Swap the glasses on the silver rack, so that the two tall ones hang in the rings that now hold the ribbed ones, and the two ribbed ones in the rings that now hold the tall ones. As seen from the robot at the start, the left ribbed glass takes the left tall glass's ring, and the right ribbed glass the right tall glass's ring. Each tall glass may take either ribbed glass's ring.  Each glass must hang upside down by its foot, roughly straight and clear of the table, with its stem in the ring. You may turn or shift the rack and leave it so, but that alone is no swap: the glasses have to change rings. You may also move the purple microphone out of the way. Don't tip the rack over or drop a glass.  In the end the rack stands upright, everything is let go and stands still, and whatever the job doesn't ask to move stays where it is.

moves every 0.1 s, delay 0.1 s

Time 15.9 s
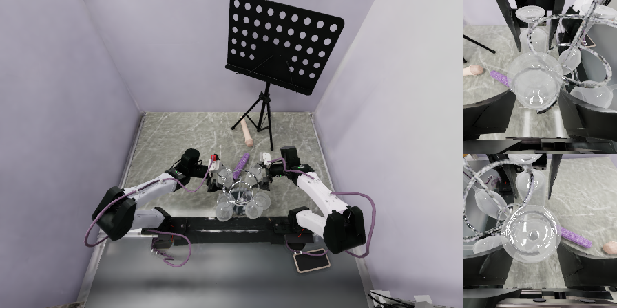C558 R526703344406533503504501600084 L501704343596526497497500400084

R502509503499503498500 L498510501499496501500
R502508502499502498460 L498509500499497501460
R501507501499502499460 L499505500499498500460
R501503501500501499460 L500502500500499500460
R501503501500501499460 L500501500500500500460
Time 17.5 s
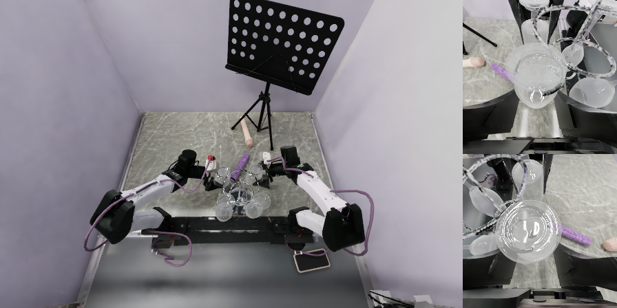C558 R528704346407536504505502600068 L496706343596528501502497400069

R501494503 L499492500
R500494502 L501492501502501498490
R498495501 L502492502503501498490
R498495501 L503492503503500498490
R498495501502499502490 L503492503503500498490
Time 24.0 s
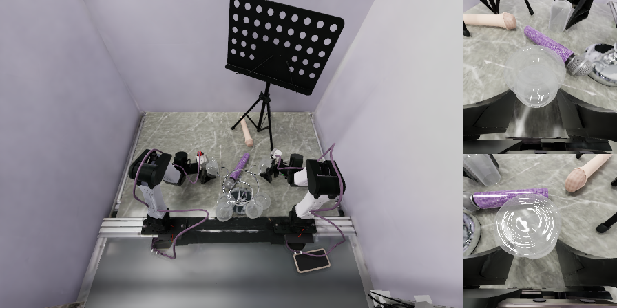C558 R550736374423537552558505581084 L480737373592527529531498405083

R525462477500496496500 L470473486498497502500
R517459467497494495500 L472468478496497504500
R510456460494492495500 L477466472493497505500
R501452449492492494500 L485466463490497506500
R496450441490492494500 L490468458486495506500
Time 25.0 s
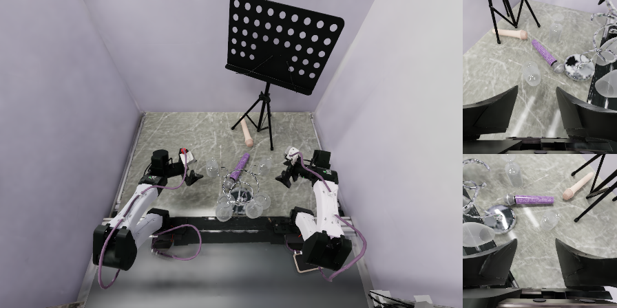C558 R559694347430551549554493584084 L467700355583535544545504411083

R490457425487506492500 L501466456484488508500
R488465431487507494500 L502467456485486508500
R488471437488508497500 L503467457486485509500
R491479449488506499500 L504471460487484508500
R495484461490504499500 L503473466489482508500
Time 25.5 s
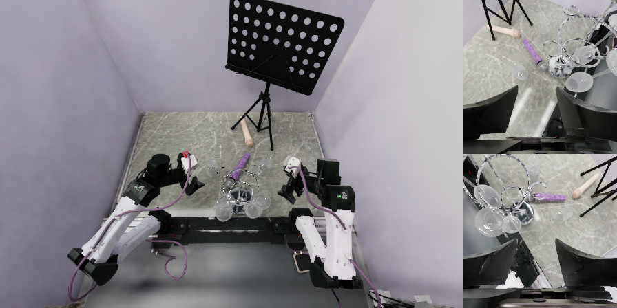C558 R552678323433559545550492586084 L472684335578546543548500412083

R499487475493505500500 L502477472491480508500
R501488485496506500500 L504479477493479508500
R501487494500509502500 L508479479494478507500
R499484498502508503500 L511479479496476507500
R497482501504508505500 L516478475497476506500
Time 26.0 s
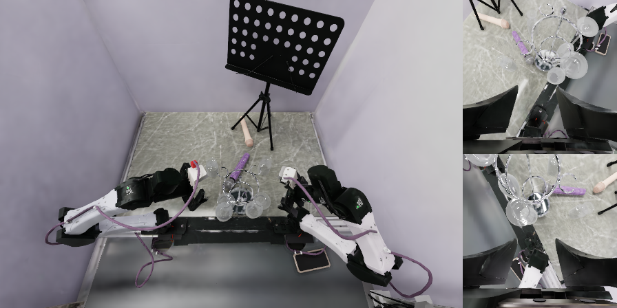C558 R550679312433567532541498591084 L476677319571557542552498414083

R497481505504511506500 L520477473498475505500
R494481505504511507500 L521481475499475504500
R491481504503510508500 L521484478500476503500
R486485500502511507500 L519492484501479502500
R482490498501512506500 L516494489501482500500
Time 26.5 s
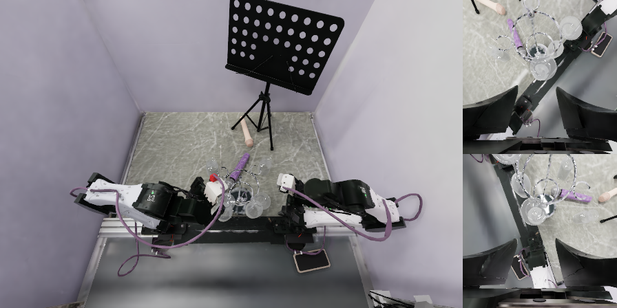C558 R548677307430566527532496595084 L487672303557567548564502423083

R481497499502517505500 L512499500501486499500
R481501507502525506500 L511503506502489499500
R488499513502525507500 L507501508503492499500
R493498513501519507500 L505499508503494499500
R498496512502512506500 L505498507504495499500
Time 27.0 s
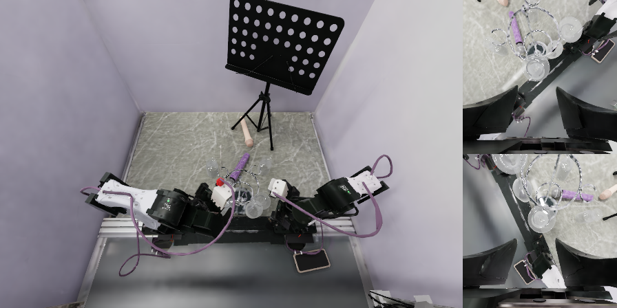C558 R541678304433565535543496590084 L491673300550569552572501430083

R500495510502508505500 L504497507504496499500
R500496509502506504500 L504497506504496499500
R500496508502505504500 L504497506504496499500
R501497507502504503500 L504497506503496499500
R500497505502503502500 L502496505502497499500
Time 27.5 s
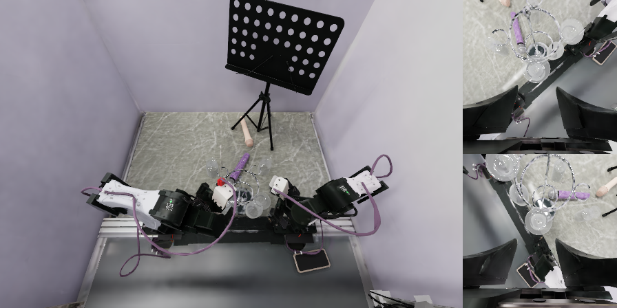C558 R541677305433563539549497587084 L492674301548568555573503432083

R500498503 L501495503
L500495502
L499498501
hold
R500500498
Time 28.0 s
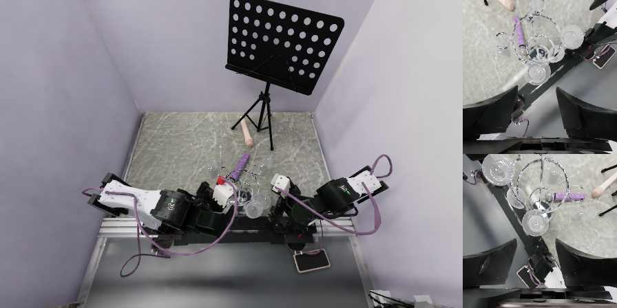C558 R541677307433561542551497586084 L492672302548567557575503434083

hold
hold
hold
hold
R491505503500503503500 L504507505500503500500
R483511507499506505500 L509514512500505501500
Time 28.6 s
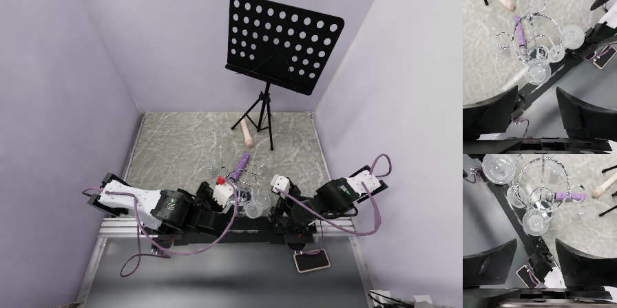C558 R541677306433562541550496587084 L492672302548567557575503434083

R475518511499509508500 L514521517500507501500
R471518513498509510500 L518526515500510502500
R471512507498505511500 L520522509499511501500
R473507504498502511500 L519519504499512500500
R480502500498499509500 L514515499498510501500
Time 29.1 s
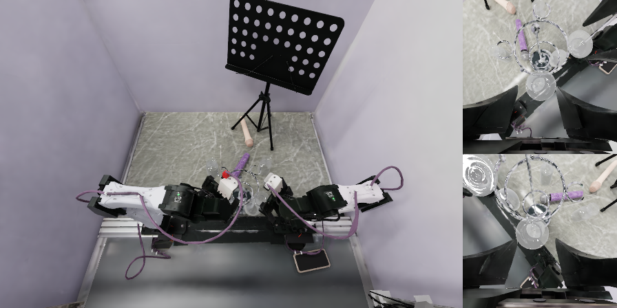C558 R535685312438558553564498577084 L496678311549566557574505432083

R486499498498498507500 L509512495498508502500
R490496497498497505500 L506506493498507500500
R493497497498497504500 L505505494498505500500
R495498497499497502500 L505505494498505500500
R495499497499497502500 L504506494498504500500
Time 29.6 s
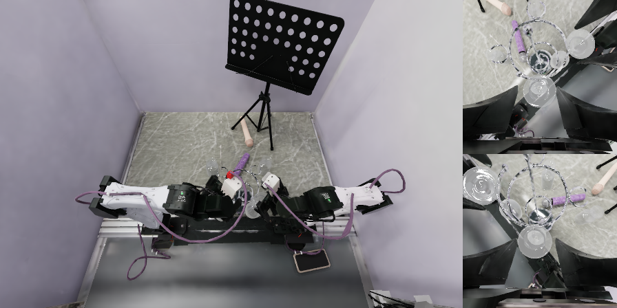C558 R532685312435555552564502577084 L498680311550567555570506429083

R496500497499497502500 L503506495498503500500
R498500498 L501505496
R499500499499499500460 L501501498499501500460
R500500499500499500460 L500499499500501499460
R500500500500500500460 L500499500500500499460
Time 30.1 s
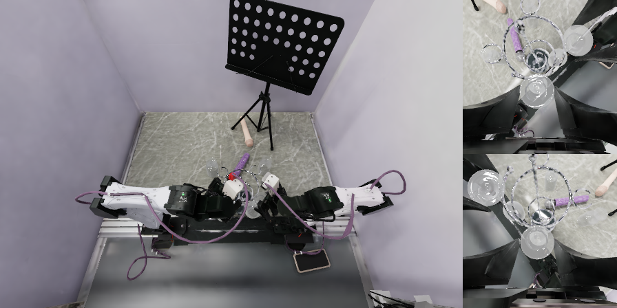C558 R531685312433555550562503579071 L499682310551568553568505427071

R500500499500500500460 L499499500500500499460
R500500500500500500460 L499499500500500500460
R500500500500500500460 L499499500500500500460
R502497499 L497494498
R504493497 L495488496
R506489496 L493483494
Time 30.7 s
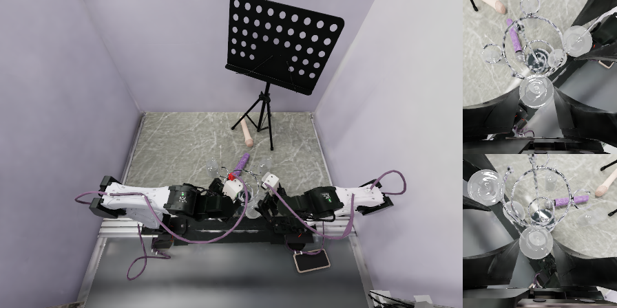C558 R531685312433555550561503579069 L499682310552568552568505427069

R508486496 L491479493
R507487498 L494479494
R505490501500503501490 L497483497500498498490
R504490504500504502490 L499488500501498498490
R502489504501504503490 L500489500501498497490
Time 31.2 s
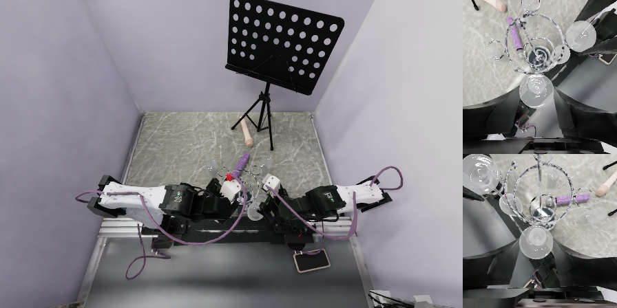C558 R533684310433557548559502581069 L496679308551569551567506426069

R502489504501504503490 L502489500501498497490
R501489504501504503490 L502489500501498497490
R500490504501504503490 L502489501501498497490
R500493503501503502490 L502492502502498498490
R500497502 L501497503
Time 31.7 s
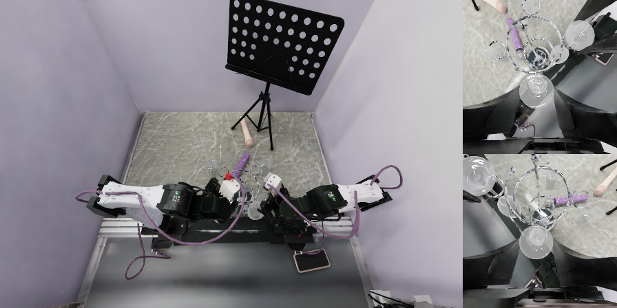C558 R533682310433555550562503579069 L496676307552568552568504427069

L500501502
L501502501
L501502500
hold
hold
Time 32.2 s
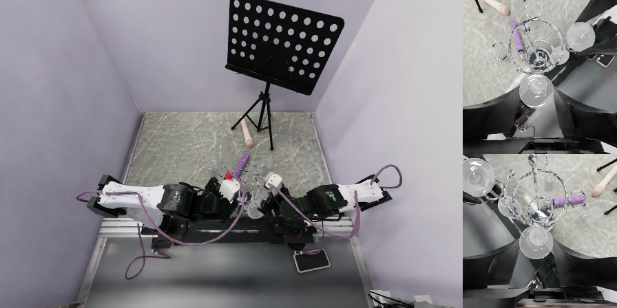C558 R533682311434555551562503578069 L496676308551567553569505428069

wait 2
R506499493500495500490 L497500495
R513498486500491500490 L495501491
R523497480499485500490 L490500486
R532496480499483500490 L486500485
R532490500499491499490 L480499485
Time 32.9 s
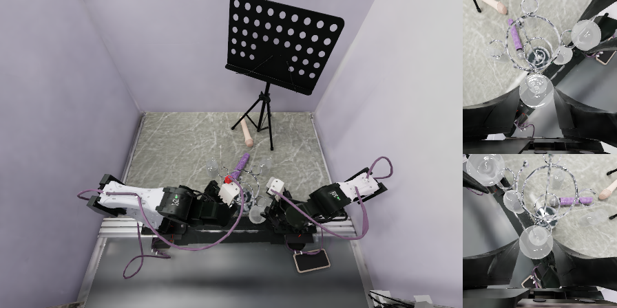C558 R536680303426555538548504588069 L495677304552568552567506426069

R528484520501500497490 L474498485499498498490
R521482536502512497490 L472494505499498498490
R518483532502510495490 L471490526500497497490
R511488519501502494490 L473491545500497498490
R504489512500497495490 L475498551
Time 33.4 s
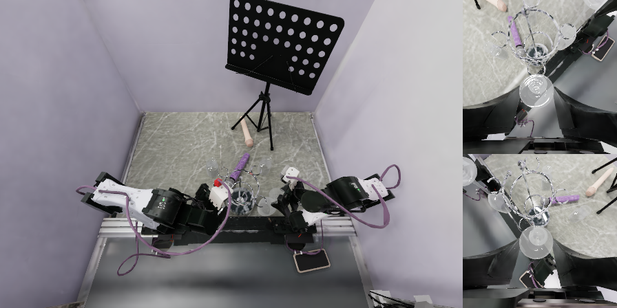C558 R547673315435556551563503578069 L487672306553565554570501429069

R498488508499493498490 L482504547500504503490
R492485504499489500490 L489507543500508504490
R487484506500486502490 L496508541499511503490
R484483510500485502490 L500508540499512501490
R481482523500485502490 L504508540499513499490
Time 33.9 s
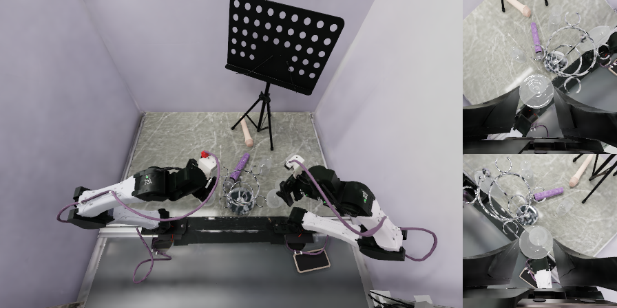C558 R552671322445561557572501569069 L479672326547566558576504435069

R480480533501484502490 L507508540499514498490
R474487548502482502490 L511508538499514496490
R470494558503481503490 L514509536500514496490
R465506561504482503490 L517511532500514496490
R463511562506485504490 L517511529500513496490
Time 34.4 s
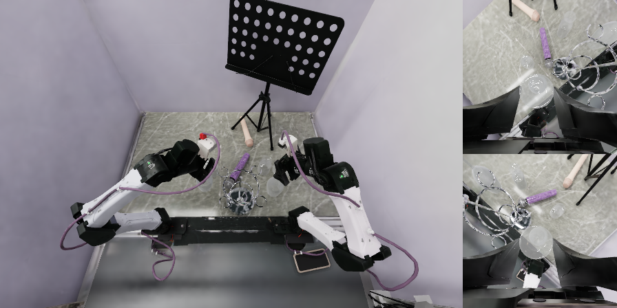C558 R550670340449568552573503569069 L476674344547568556575503434069

R463514550507488505490 L521511519500512495490
R464519537507490505490 L525512510501510495490
R468516515506491505490 L526512501501509495490
R472513502505493504490 L523511498500508496490
R481506498504495504490 L519507497500507496490
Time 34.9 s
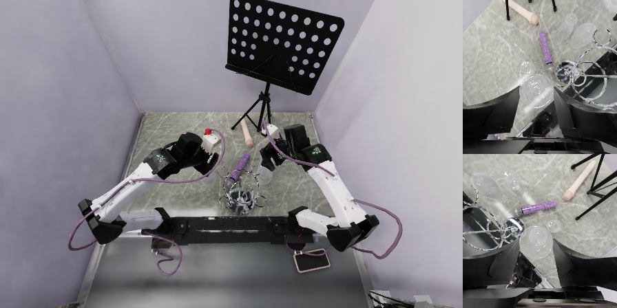C558 R541679356446569548566501575069 L480678351550568554571503430069

R488501498503497505490 L515505498500505496490
R493497499503498505490 L512505498500505496490
R494497498502498505490 L510505498500504496490
R494498497502498505490 L509505499499504496490
R494498496501497505490 L508505499499504496490
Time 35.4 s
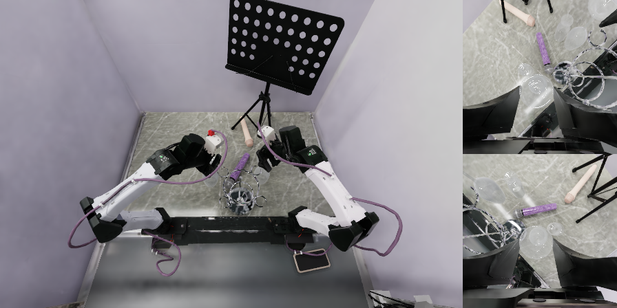C558 R538680356445568549566499575069 L482678350552567553570503428069

R494498496501497505490 L508503498500504497490
R494498496500497504490 L506501499500503497490
R495499497500497503490 L504498499500502498490
R497500498 L502498499
R498500499 L500498499
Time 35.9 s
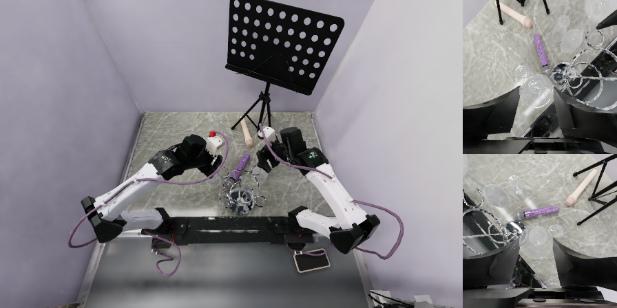C558 R537680356442565549564500576069 L484680350555566551568500427069

hold
L498499500
L498499500
L498499500
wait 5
R496500494 L506499496
R491499488 L513499493500499499490
R488499484 L518499491
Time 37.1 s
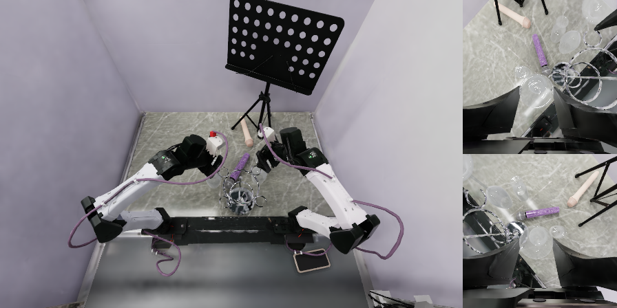C558 R536680355441565547563501578069 L485680349556566551567500426069

R489498484 L520498493499498498490
R496500492500504499490 L515498499500496498490
R500501498500505499490 L510498505500495498490
R503502501500505499490 L506495507501495498490
R503502502500505499490 L505494507501496498490
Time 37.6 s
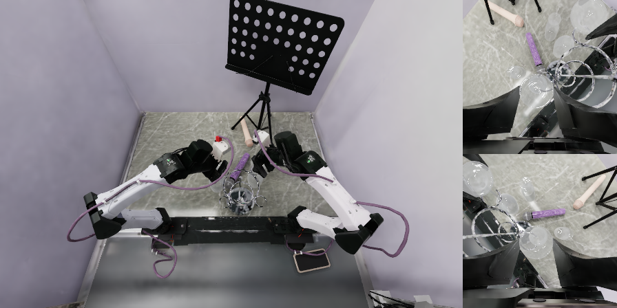C558 R531679350439565546561501579069 L489681345557567548565500424069

R503501501500503499490 L506494507501496498490
R502500501 L506494506501497498490
R498500495 L512494502501497498490
R493500489 L517494496501498498490
R490501484 L520497492
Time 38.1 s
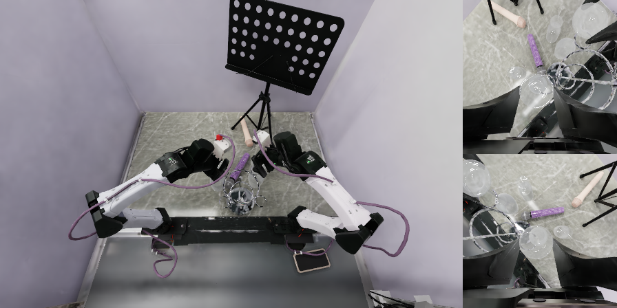C558 R531679350441565547563500578069 L491680346556566550567500426069

R489502484 L518501492
R495507492500503500490 L510506497
R500511499500504500490 L503510501
R503513505500504500490 L499513503
R502511507501503500490 L497519502
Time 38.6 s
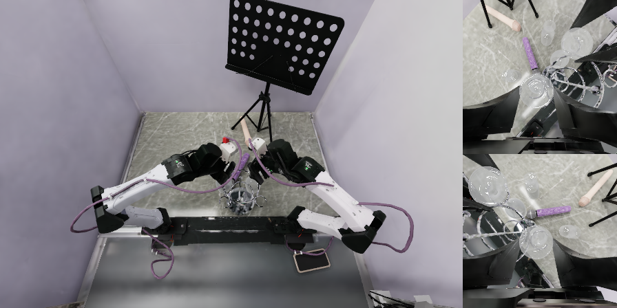C558 R528682344441566546562501579069 L497680343557565551567499426069

R501505507 L494520500
R500502505 L494515500
R501502504 L494508500
R501502503 L495506500
R501502504 L494507499
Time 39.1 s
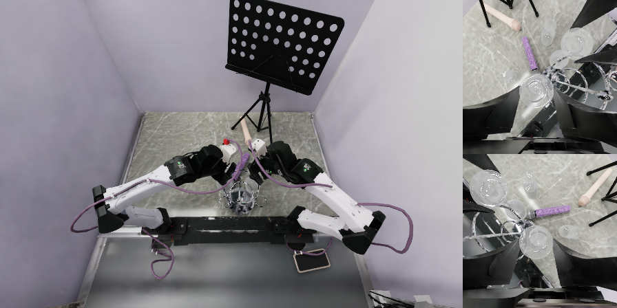C558 R528684345441565547563500578069 L497683344557565551567499426069

R501502503 L494507499
R501502502 L494507498
R501501502 L495504499
L497502500
hold
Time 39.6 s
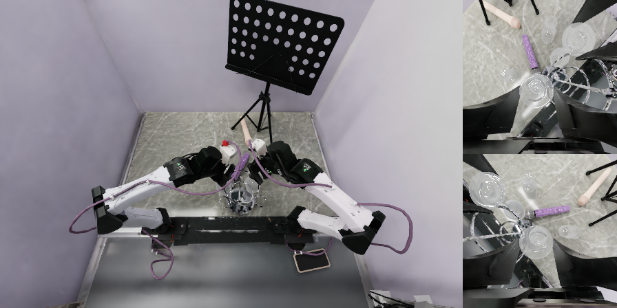C558 R528684345441565548563500577069 L496685343556565550567499426069

hold
hold
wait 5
R500499500500500500514 L500500500500500500514
R500499500500500500510 L500501500500500500510
R500499500500500500509 L500500500500500500509
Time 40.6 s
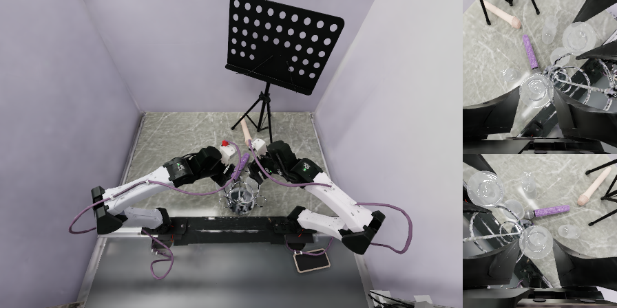C558 R528684345442566548564500577074 L496685343556565551568499426074

hold
L498504499
L498504499
R508491494 L491495492
R515483488 L484487485
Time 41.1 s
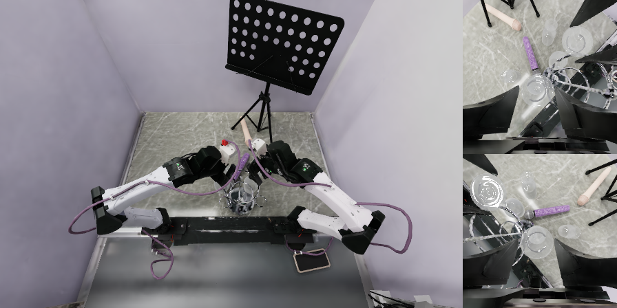C558 R528684345442566548564500577079 L496684344557564551568499427078

R531473492500503500500 L467477490500500500500
R543467497499505499500 L455469499501500499500
R552481517498506498500 L447476521502500498500
R552499531497503497500 L446486539503502499500
R543531536495500496500 L458514544502505500500
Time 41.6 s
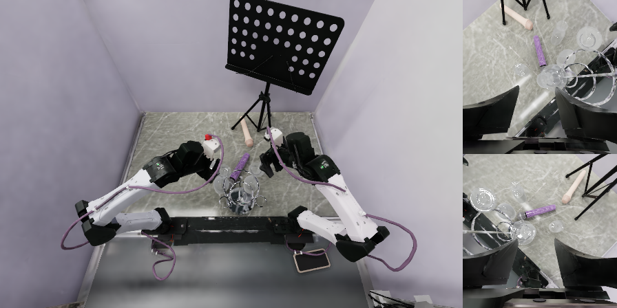C558 R546672353449561560576498566079 L477676351553561559575499434078

R532549535494497497500 L472538541501510501500
R516563527496495499504 L494560528501513499504
R509569523498496500500 L507566522503514497500
R502560519503497501505 L519559517505512495500
R499552519504499501500 L523548516507510494500
